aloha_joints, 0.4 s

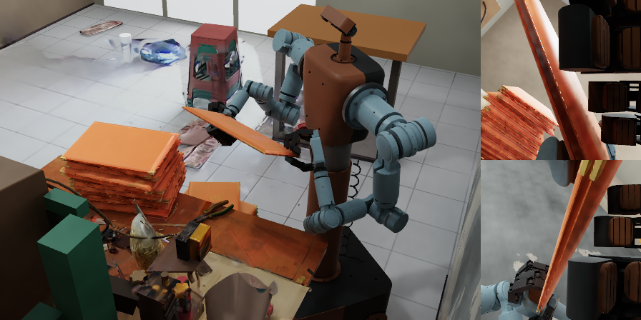R joints 115 -101 49 108 3 -61 -50, 408 -54 285, -28 73 62, -42 -67 61, 21, tips -72 -73 108, -74 -110 111, -44 -103 98, -14 -82 62, 5 -92 54. L joints -80 -93 -105 110 -132 -104 -35, 278 160 276, 89 -41 -21, -4 -52 85, 21, tips -68 75 106, -71 112 107, -42 105 96, -12 81 59, 8 92 53. Camera 910 1474 1221, -28 -78 -56, -94 34 0
[-1.390, -1.616, -1.838, 1.915, -2.309, -1.811, -0.614, 0.15, -0.068, 0.075, 0.106, -0.071, 0.112, 0.107, -0.042, 0.105, 0.096, -0.012, 0.081, 0.059, 0.008, 0.092, 0.053, 2.000, -1.771, 0.857, 1.882, 0.054, -1.072, -0.870, 0.15, -0.072, -0.073, 0.108, -0.074, -0.110, 0.111, -0.044, -0.103, 0.098, -0.014, -0.082, 0.062, 0.005, -0.092, 0.054]

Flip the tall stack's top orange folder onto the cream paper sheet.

[-1.275, -1.603, -1.950, 2.147, -2.365, -1.553, -0.995, 0.00, -0.069, 0.075, 0.106, -0.071, 0.112, 0.107, -0.041, 0.099, 0.091, -0.012, 0.081, 0.059, 0.008, 0.092, 0.053, 2.143, -1.874, 0.886, 1.833, 0.197, -1.426, -0.705, 0.00, -0.072, -0.072, 0.109, -0.073, -0.109, 0.110, -0.039, -0.085, 0.077, -0.014, -0.081, 0.062, 0.005, -0.092, 0.053]
